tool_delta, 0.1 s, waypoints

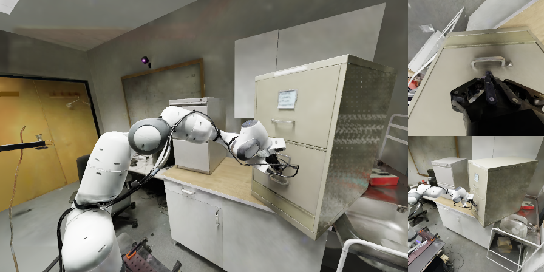R 378 373 646, 55 81 20, -36 1 93, 0. Camera 639, -1 24 97, 100 5 0

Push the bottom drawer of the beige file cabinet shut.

R477509514498497499499
